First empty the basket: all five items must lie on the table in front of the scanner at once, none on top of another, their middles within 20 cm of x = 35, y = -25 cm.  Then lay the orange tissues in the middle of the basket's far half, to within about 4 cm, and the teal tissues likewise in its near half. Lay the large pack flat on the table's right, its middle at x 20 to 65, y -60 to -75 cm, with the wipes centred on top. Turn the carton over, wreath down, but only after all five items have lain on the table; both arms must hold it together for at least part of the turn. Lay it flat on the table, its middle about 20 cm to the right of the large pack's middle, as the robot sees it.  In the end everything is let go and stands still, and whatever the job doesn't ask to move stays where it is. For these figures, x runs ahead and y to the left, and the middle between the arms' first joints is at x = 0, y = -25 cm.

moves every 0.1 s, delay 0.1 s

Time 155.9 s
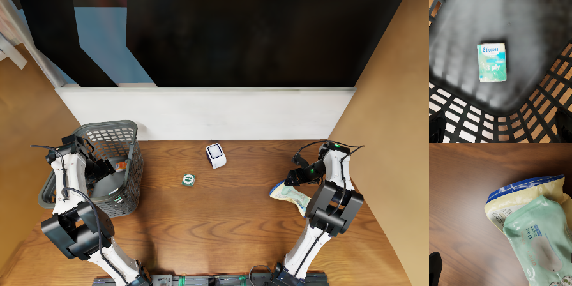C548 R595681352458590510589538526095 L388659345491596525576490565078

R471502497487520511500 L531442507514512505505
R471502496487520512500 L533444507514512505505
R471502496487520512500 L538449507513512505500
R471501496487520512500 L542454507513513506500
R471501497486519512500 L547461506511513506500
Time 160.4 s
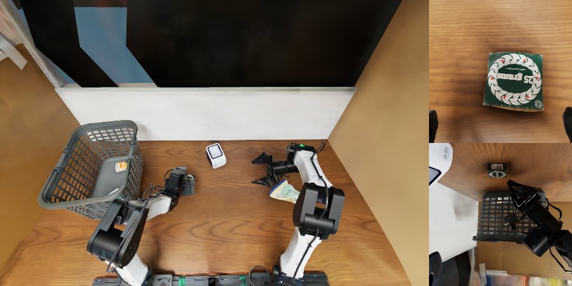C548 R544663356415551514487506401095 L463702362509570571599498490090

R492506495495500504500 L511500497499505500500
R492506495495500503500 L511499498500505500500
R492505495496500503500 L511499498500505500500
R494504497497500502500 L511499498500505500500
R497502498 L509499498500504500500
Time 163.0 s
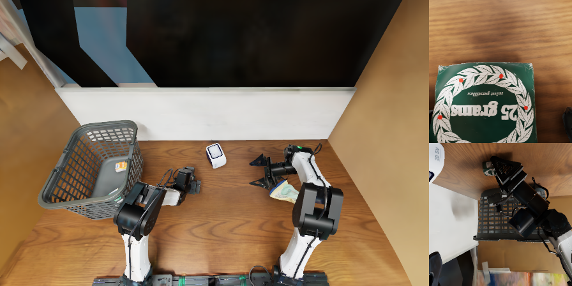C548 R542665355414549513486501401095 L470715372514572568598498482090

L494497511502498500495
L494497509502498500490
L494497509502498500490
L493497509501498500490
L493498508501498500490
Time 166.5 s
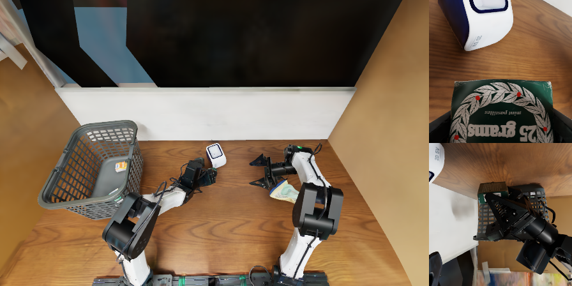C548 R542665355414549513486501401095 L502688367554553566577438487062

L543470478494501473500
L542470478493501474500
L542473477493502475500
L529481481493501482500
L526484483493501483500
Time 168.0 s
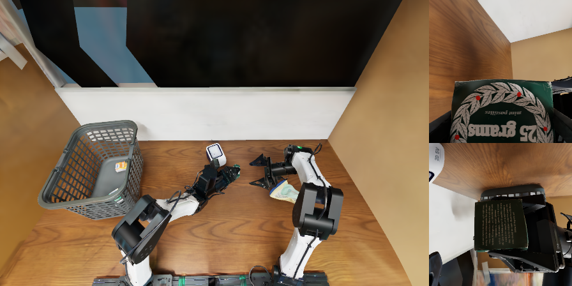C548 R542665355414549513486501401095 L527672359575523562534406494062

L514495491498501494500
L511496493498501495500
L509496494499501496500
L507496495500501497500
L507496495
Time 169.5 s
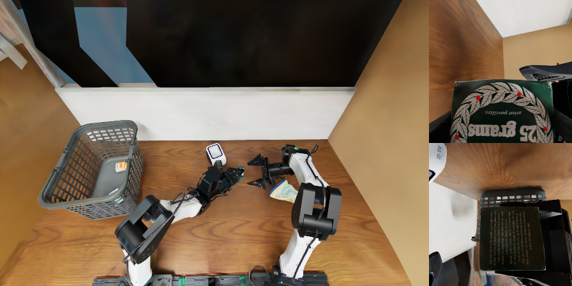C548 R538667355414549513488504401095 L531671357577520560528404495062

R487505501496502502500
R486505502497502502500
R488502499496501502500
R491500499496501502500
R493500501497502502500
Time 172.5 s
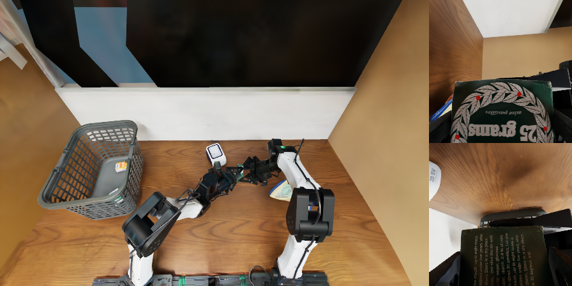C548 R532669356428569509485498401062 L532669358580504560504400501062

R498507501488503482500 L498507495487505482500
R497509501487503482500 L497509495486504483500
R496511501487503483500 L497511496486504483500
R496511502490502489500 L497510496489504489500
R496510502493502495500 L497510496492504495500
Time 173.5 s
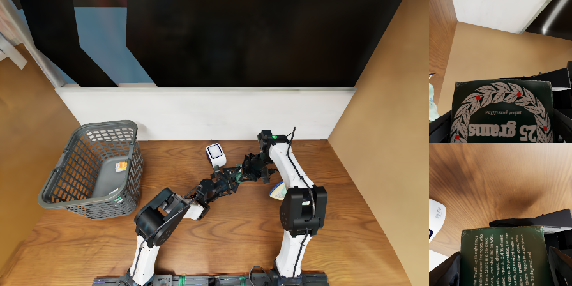C548 R531670356449586500481489403062 L532670357581491558478404515062

R497503502 L499503497
R499501502 L501501498
L501500498
L501500498
L501500498
hold
L501500499500501500526
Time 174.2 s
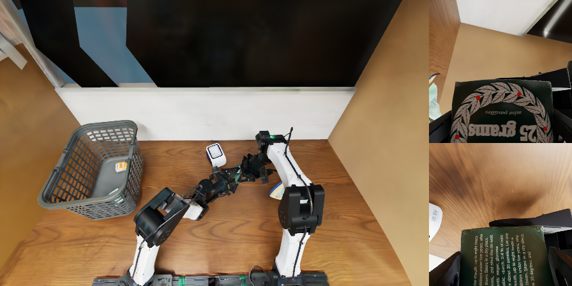C548 R531671356449586499481487403062 L531670357581491559478404516062

L501500499500501500526
L500501500500500501515
R502499500 L498502503
R502499500 L498501504
R502499500 L498501504
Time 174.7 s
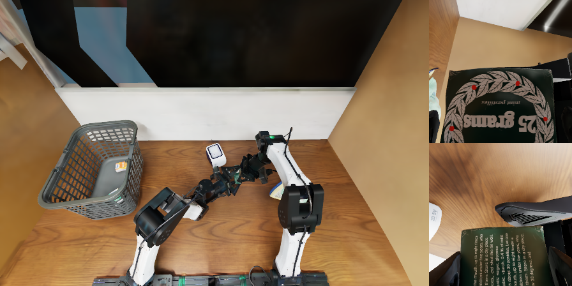C548 R530671356448585499481487403062 L531670356582490556478404516088

R510497498 L496501502
R518495497 L495501501
R530494495502497497500 L493501499
R540494494505496495500 L492500497
R546497495509492492500 L492497496
R548500493510488489500 L491493496
R548500490512485487500 L489489496503499498500
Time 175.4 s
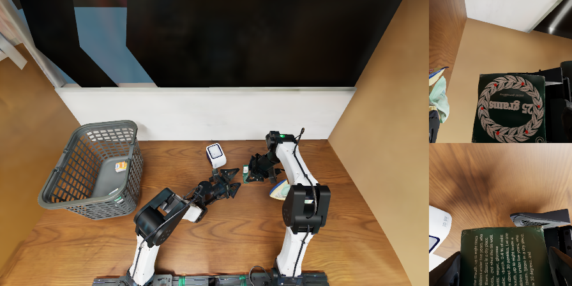C548 R543671356451587500484491402062 L530674354583494556480404519088

R549501490513483485500 L488486496503499498500
R550501489514481484500 L486484496503499498500
R550502487513480483500 L484483496503498498500
R550504486513480482500 L483483496503498498500
R550505487513480482500 L484484495503499498500
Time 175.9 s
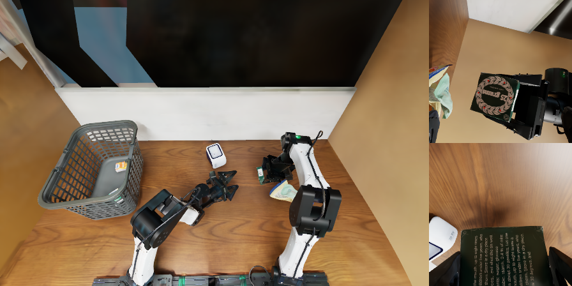C548 R561674355463593507502509400062 L526674351582495557480404520088

R550505486512480482500 L484484495503499498500
R550504486511480481500 L484485495503499498500
R550504486511479481500 L485485495503500498500
R549504486510479481500 L485485495504500498500
R549505485510479481500 L485484494504500498500
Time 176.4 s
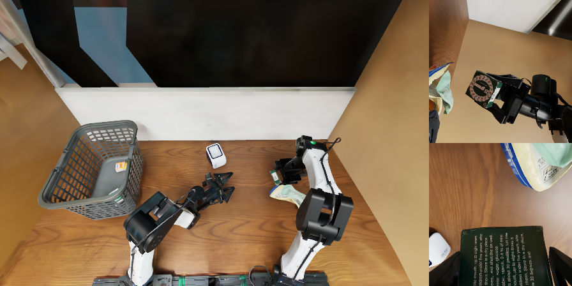C548 R580677355478596518526524406062 L522673349582494557480404519088

R548505485510479481500 L485485494503500498500
R547505484509479481500 L485484494503500498500
R546504484508479481500 L485484494503499498500
R545505484508479481500 L485484494503499498500
R544505485508479481500 L485484494503500498500
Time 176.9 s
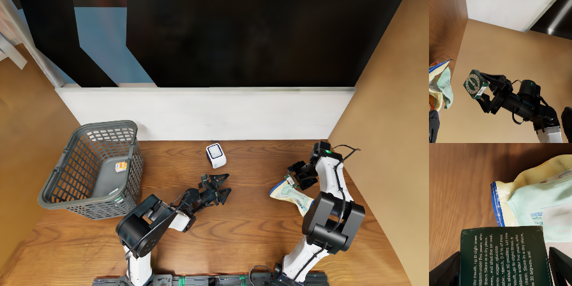C548 R599681355491595531551531420062 L518671346582494557480404519088

R544506484507480481500 L485485494503500498500
R542506484507480481500 L485485494503500498500
R542507484507480482500 L486485493503500498500
R540508484507479482500 L486485494503500498500
R539508485507479482500 L486485494502500498500
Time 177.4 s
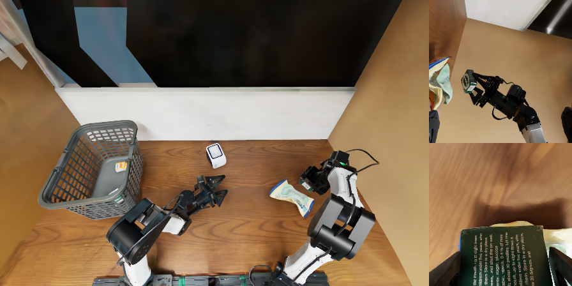C548 R619685354504590544573528437062 L513669343582494557480404518088

R535510486507479483500 L486485494
R533513487507479484500 L486486494
R532517487507479485500 L487488494
R531522488506479486500 L488491495
R529528489505479487500 L489491495
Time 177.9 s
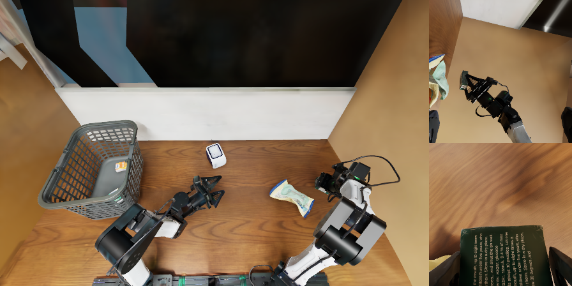C548 R638687353514580559589516458062 L509666340582492557479404517088

R526534489505479488500 L490491496
R524535489505479488500 L490492496
R520539489505481489500 L491492497
R516541490504483491500 L491493498
R504532492502487495500 L493494499
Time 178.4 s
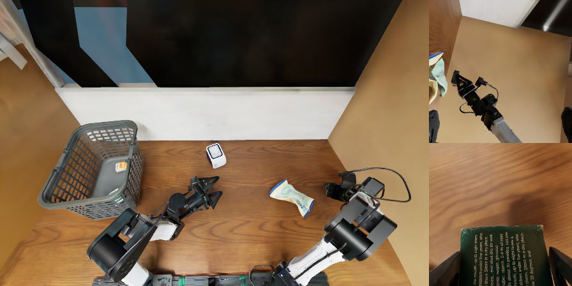C548 R653698352514570570598501479062 L507664339582492557479404517088

R497532493500491498500 L494494499
R495529494500494499500 L494495499
R496532493500496500500 L494494499
R494530491499497502500 L494495499
R494527490498498503500 L494495499
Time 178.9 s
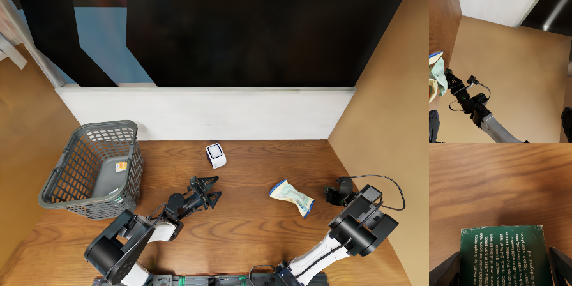C548 R655707353512568572599497486062 L507664338582492557479404517088

R494522491498499503500 L494495499
R494521492 L494494499
R494521491499500503500 L494494500
R494521491499500503500 L494495500
R493521491498500503500 L494495500
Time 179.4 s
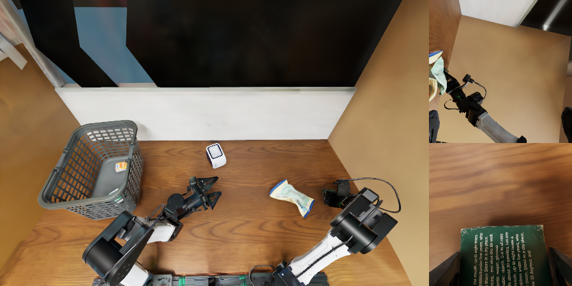C548 R655710353512568573599497487062 L506663338582492557479404517088

R494521491498500503500 L494495499
R494519491498500503500 L495495499
R494516491498500503536 L497498499
R493514490498500503536 L498500500
R494512491498500503518
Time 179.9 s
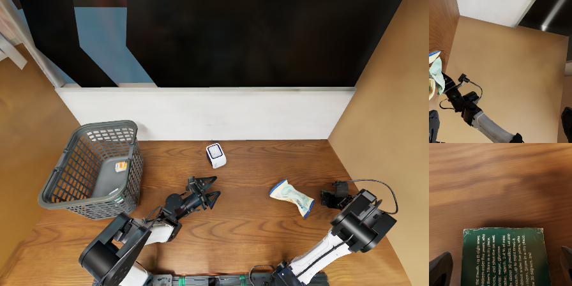C548 R655713353511568573599497487096 L505662338582491557478404516088

R493513491498500503500 L498499500
R494512491498500503500
R494513490498500503500
R495510492
R496508494
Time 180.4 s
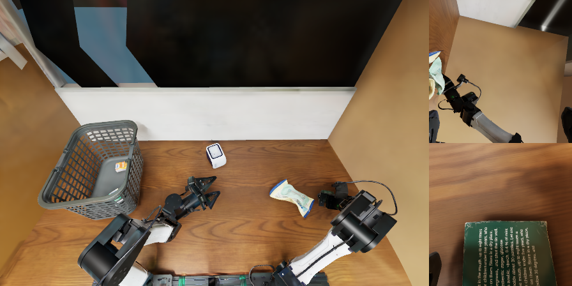C548 R654715351510569572599499487097 L505662338582491557478404516088

R498504498
hold
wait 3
R499494494
R498488488
R497477480
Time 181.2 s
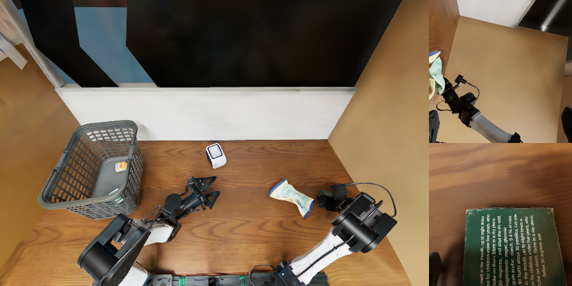C548 R653716349509569572599500488097 L505662338582491557478404516088

R496467475
R499456477501500496500
R501448481503499494500
R501444484503498494500
R499445485503498494500
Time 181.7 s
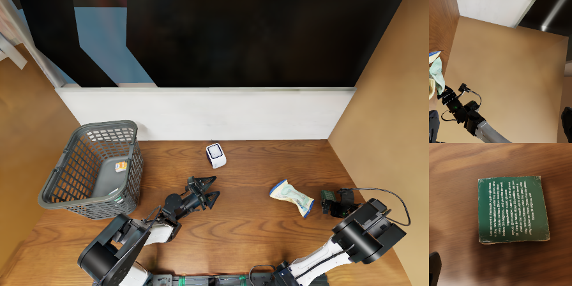C548 R651707338507572569599504486097 L505662338582491557478404516088

R502457493503498494500
R505467500504499493500
R505476503503499494500
R505479503503499495500
R505479503503499495500
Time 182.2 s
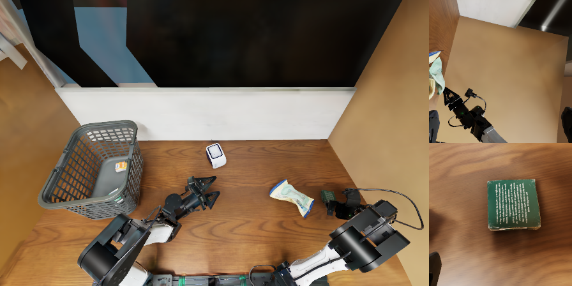C548 R650701335507571570599503487097 L505662338582491557478404516088

R505479503503500495500
R505481503502500496500
R504485503502500497500
R504492502
R502497501
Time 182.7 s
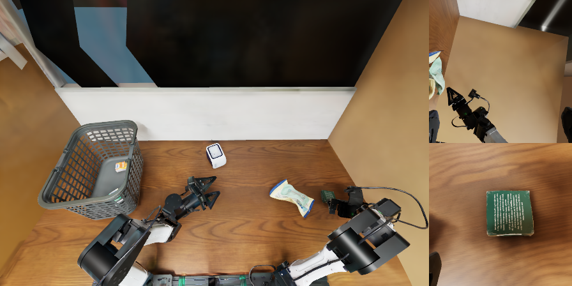C548 R651696336509569572599500488097 L505662338582491557478404516088

R501499501
hold
hold
hold
hold
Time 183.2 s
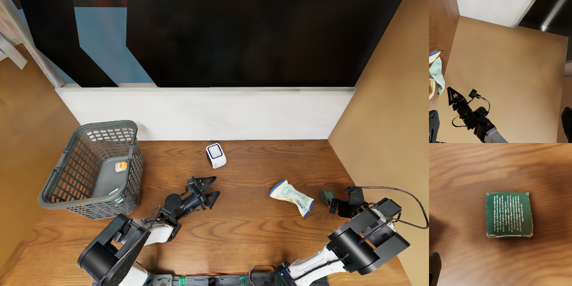C548 R651696336509569572599500488097 L505662338582491557478404516088

hold
hold
hold
hold
hold
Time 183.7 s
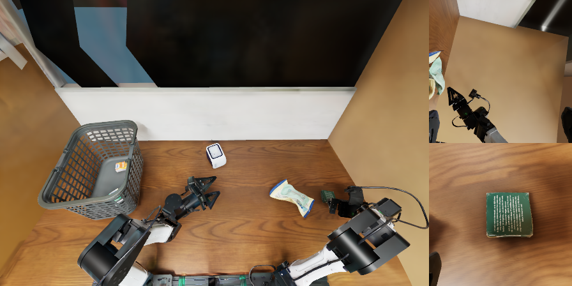C548 R651696336509569572599500488097 L505662338582491557478404516088

hold
hold
hold
hold
hold
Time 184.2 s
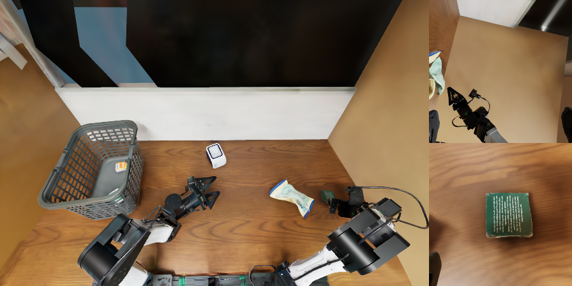C548 R651696336509569572599500488097 L505662338582491557478404516088

done
